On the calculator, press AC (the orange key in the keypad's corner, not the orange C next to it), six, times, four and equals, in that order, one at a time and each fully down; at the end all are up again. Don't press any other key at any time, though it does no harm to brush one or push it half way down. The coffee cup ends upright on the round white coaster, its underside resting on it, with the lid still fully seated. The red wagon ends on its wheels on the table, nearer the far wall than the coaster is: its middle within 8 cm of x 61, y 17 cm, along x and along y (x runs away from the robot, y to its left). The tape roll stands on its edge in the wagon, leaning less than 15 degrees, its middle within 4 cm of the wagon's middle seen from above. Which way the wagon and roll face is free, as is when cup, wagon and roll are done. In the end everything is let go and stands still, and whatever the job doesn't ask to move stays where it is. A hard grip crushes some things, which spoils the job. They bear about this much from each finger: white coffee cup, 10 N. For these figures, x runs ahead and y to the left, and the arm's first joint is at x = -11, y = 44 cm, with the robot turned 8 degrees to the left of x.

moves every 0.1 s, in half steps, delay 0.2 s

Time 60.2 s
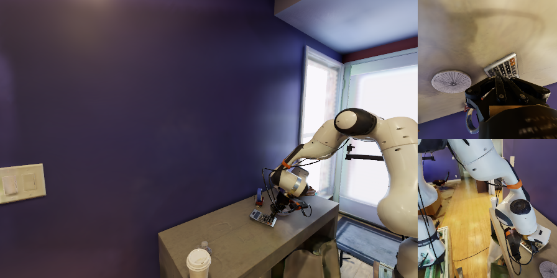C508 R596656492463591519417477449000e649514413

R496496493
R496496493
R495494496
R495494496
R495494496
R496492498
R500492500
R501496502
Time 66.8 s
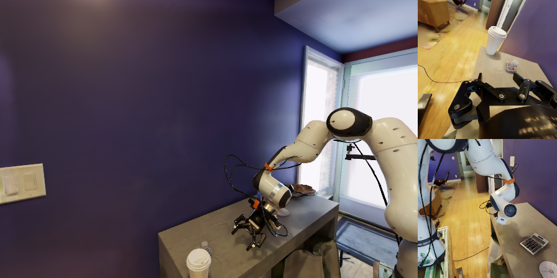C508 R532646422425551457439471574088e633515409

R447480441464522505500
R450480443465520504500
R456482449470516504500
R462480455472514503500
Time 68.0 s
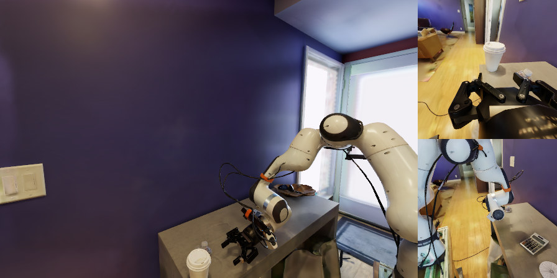C508 R517646404415533460456495590088e628521414

R483480487489504502500
R487482489490504503500
R489482493492504502500
R489482493492504502500
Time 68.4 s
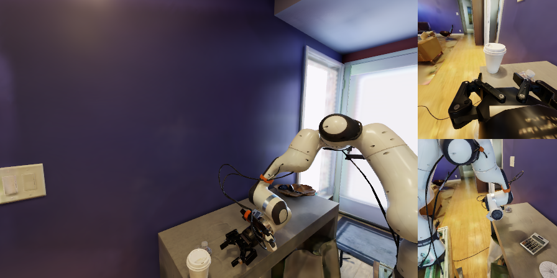C508 R515645403414532461457497590088e627522414

R490482494492502502500
R491484493494502501500
R495488496
R499492498
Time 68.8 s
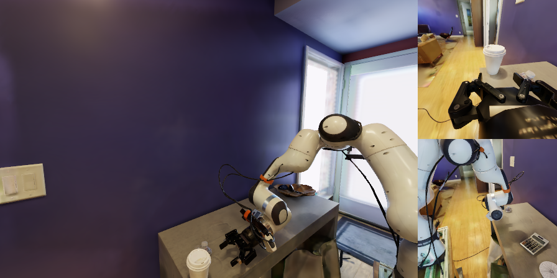C508 R514644402413530461458498591088e627522414

R502494499
R503494501
R503494501
R503496501
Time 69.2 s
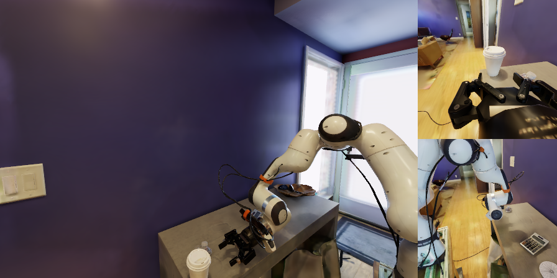C508 R513644402413529461459500591088e627522414

R504496500
R503498498
R505500497
R505502497
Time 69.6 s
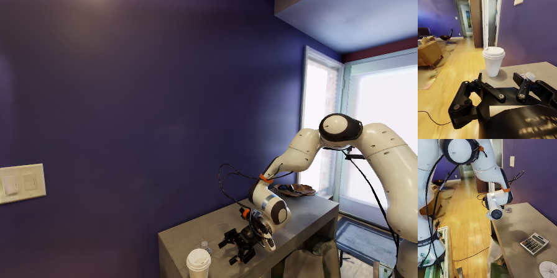C508 R513643402413529461459500591088e627521413

R505504497
R506504499
R504502500
hold
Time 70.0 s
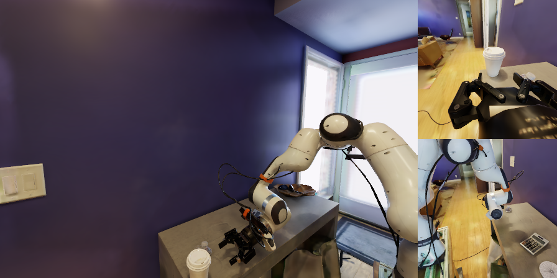C508 R513643402413530461459500591088e627521413

hold
hold
hold
hold
hold
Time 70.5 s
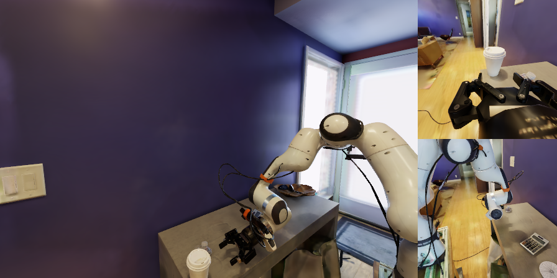C508 R514643402413530461459500591088e627521413

hold
R485508495
R473518490
R449534481
R429550474
R432550479
R425556479
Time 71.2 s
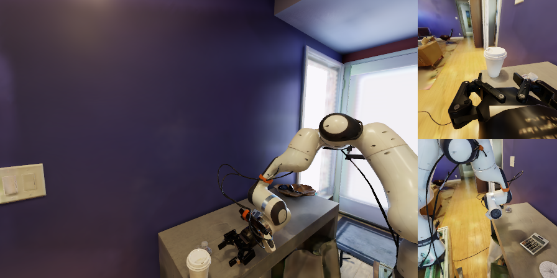C508 R512643400413530461459501591088e626521412

R420556482
R438548493
R437546491
R439542492
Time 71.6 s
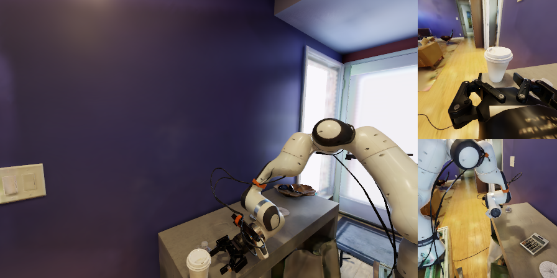C508 R503647395413529460458501591088e619527413

R443538494
R447536492
R451536492
R458536495
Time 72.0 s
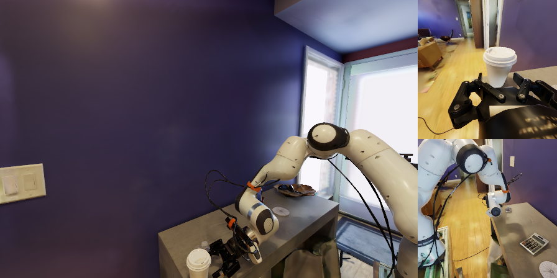C508 R496649393413529460458501591088e614531414

R461536497
R465534500
R472534503
R473534502
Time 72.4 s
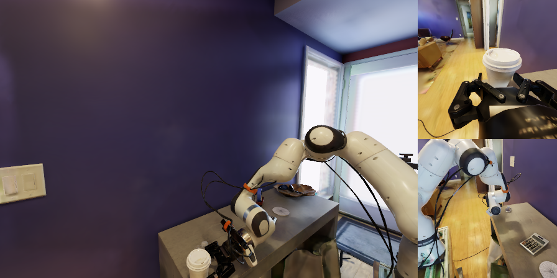C508 R491649391413529460458501591088e611533413

R473532502
R474532499
R478532502
R483532503
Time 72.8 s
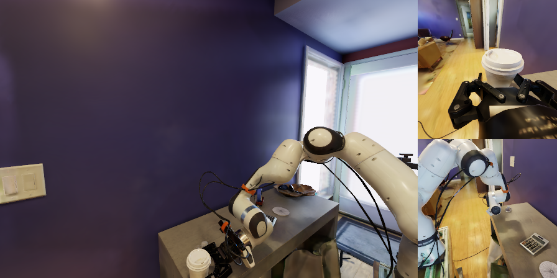C508 R489650390413529460458501591088e610534413

R487530505
R488530507
R490530506
R489526504
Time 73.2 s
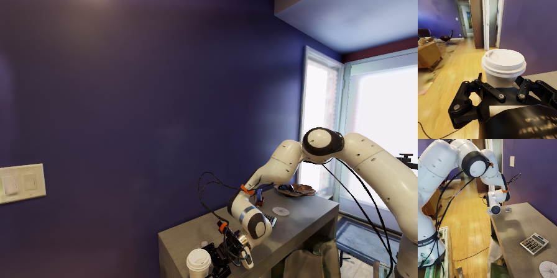C508 R487650389413529460458501591088e609535413

R492518502
R494510501
hold
R500496500
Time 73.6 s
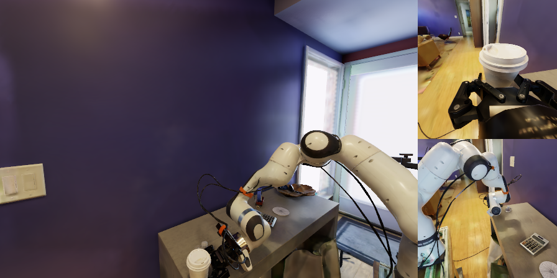C508 R486654390413530461459500591088e608538414

R502492499
R502492499
R502494496
R502494496
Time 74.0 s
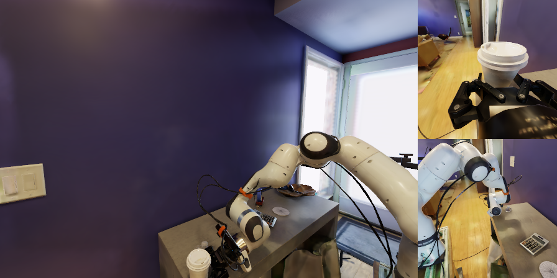C508 R486655391413530461459500591088e608539414

R503494498
R503494498
R504496500
R504496500
R504496500
R504496500
R506498499
R506500499
R504500500
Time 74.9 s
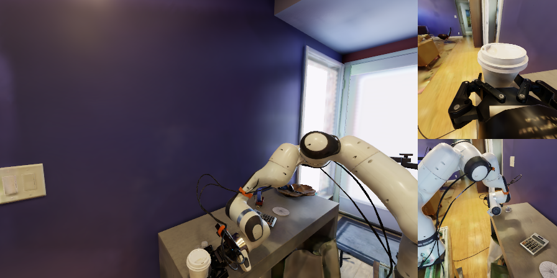C508 R486654390413530461459500591088e608539414

hold
hold
hold
hold
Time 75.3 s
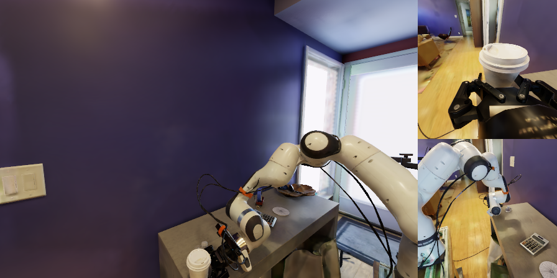C508 R486654390413530461459500591088e608538414

R501500502500500500487
R500500500500500500487
R500500500500500500488
hold
hold
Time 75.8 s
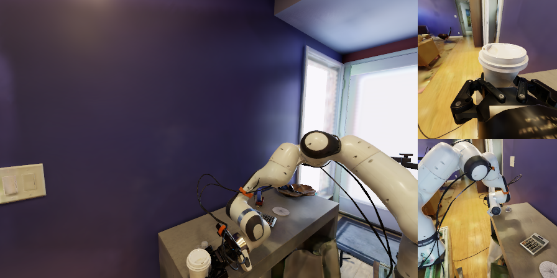C508 R486654390413530461459500591075e608538414

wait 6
R499488498
R499476498
R500450500
R501428497
R501416497
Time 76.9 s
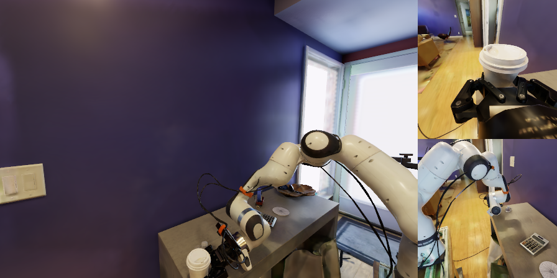C508 R486653391413530461459499591074e608537413

R502412496
R507438496
R507464496
R507486496
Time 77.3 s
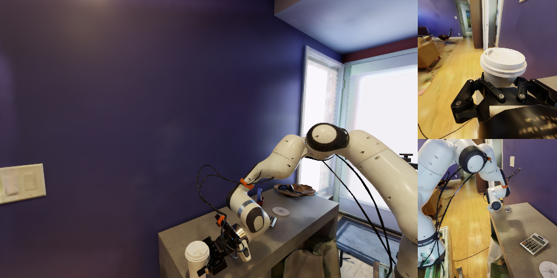C508 R485643391413529461459499591074e610531410

R505498497
hold
hold
hold
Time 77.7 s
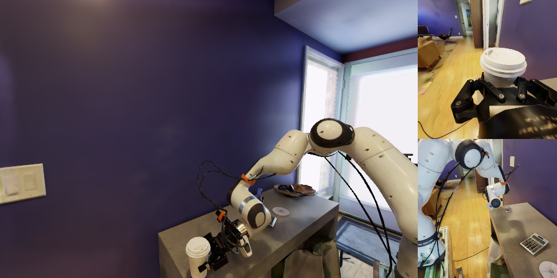C508 R486639390413530461459499591074e612526408

R496498500
R495500499
R496502498
R497504499
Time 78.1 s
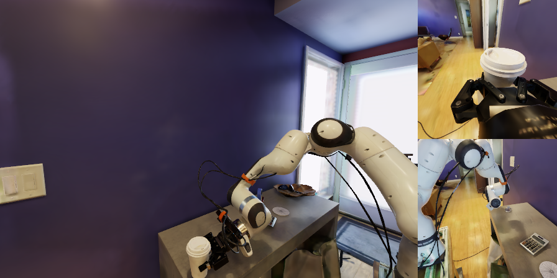C508 R487638390413530461459499591074e613526409

R497504499
R498504501
R497504502
R497502502
R497502502
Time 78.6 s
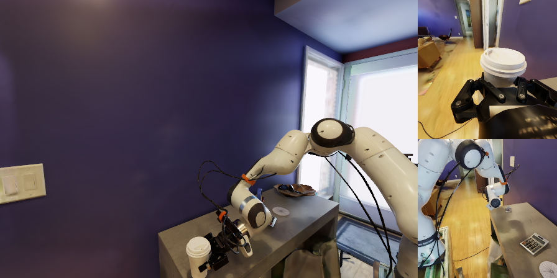C508 R487639390413530461459500591074e613527409

R497500502
R497498502
R497498502
hold
hold
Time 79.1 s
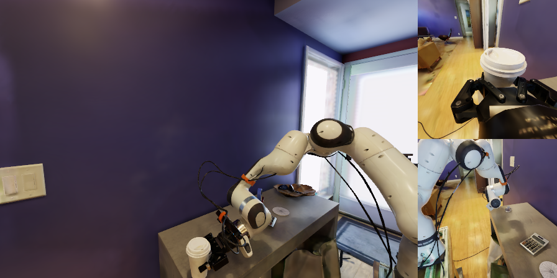C508 R486639390413530461459500591074e612527409

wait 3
R504488502
R509474507
R529470529500506500500
R552468548500510500500
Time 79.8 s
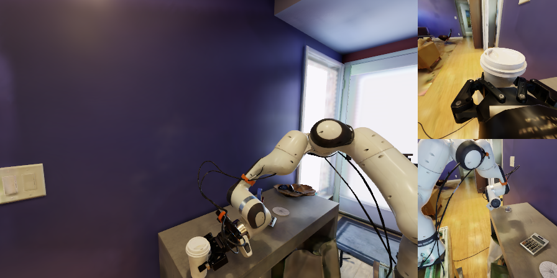C508 R486639390413530461459500591074e613527409

R570470561501514497500
R584474564499516498500
R589476561500518500500
R593478559501518502500
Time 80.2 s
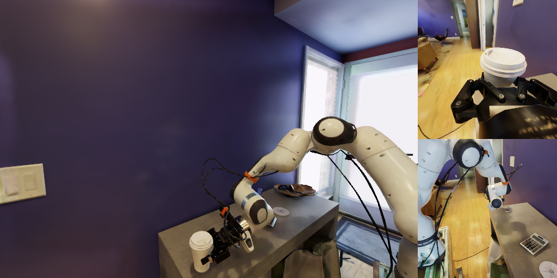C508 R489637396412530465463500593074e616525410

R575482542501514502500
R575482544503514501500
R578484549503514501500
R583482558504516502500
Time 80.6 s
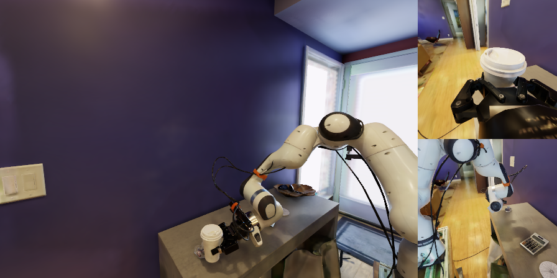C508 R499636406409530472471501596074e622521410

R571482549504514502500
R573482550504514502500
R576482550504516502500
R583482558504518502500
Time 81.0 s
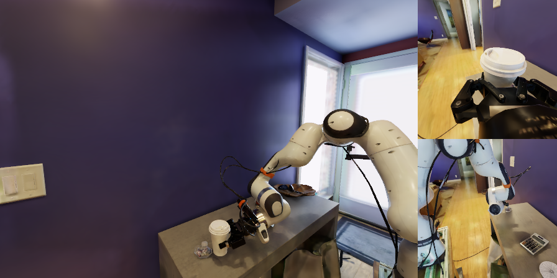C508 R507636415407531478478502598074e627517409

R570480547504514502500
R572480548504514502500
R574480551504516502500
R580480557504518502500
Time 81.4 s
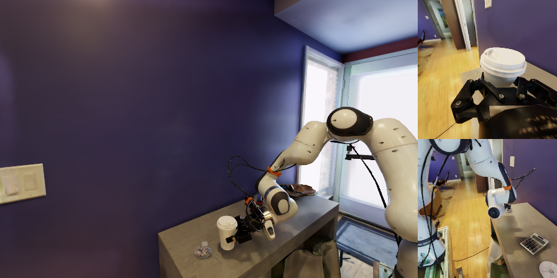C508 R517637424406531486486502599074e632515409

R569480546504516502500
R571480549504516502500
R573480550504516502500
R578480558504518502500
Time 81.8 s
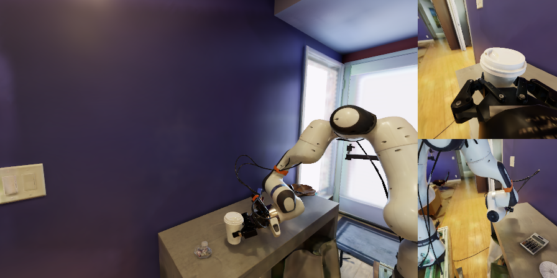C508 R526637433405531493493502600074e635513408

R567478547504516502500
R568478548504516502500
R571478549502518503500
R577478557502520503500
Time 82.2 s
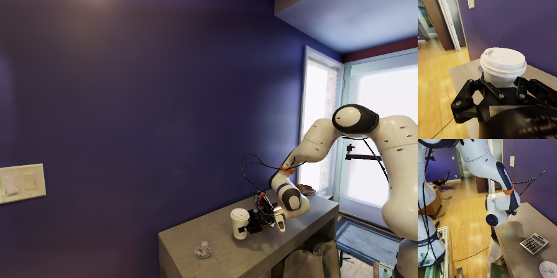C508 R534637441405532500501501600074e639511407

R566478545502516503500
R570478547502516503500
R571478549502518503500
R577478557502520503500
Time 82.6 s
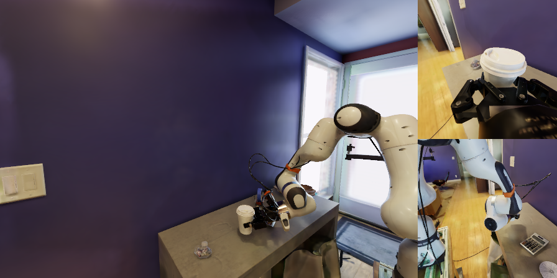C508 R543637450405531508509501600074e642510407

R565478543502516503500
R567478547502516503500
R568478548502518503500
R575478556502518503500
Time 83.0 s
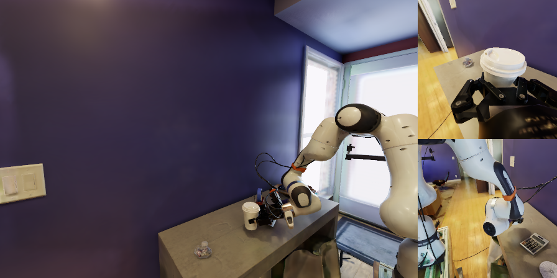C508 R551637457406531515516500599074e644510407

R563476544500516504500
R564476546500516504500
R566476549499518503500
R571476558499518503500
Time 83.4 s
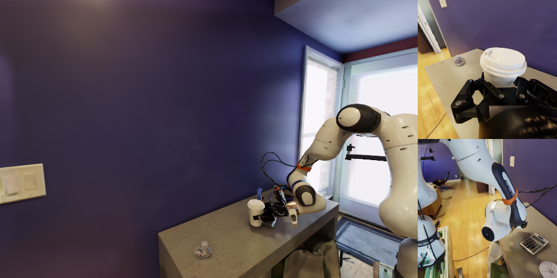C508 R561638466408531523524499597074e647510408

R559474549499516503500
R560474555500516504500
R563474556499518505500
R570476563499520505500
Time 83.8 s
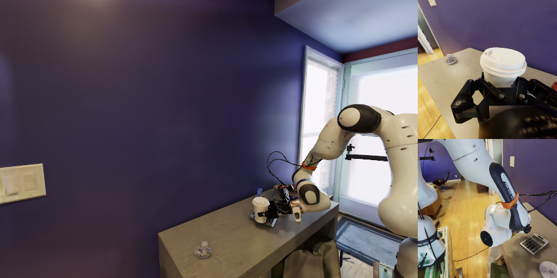C508 R569638474410532530531499595074e650510408

R558476552499516505500
R558478556500516504500
R561480560500516504500
R567480567500518504500
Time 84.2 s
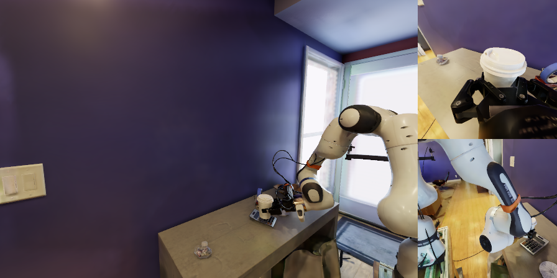C508 R577637481413532536538499592074e652510408

R556484555499516505500
R558486556499516505500
R561490560499518505500
R567492567499520505500
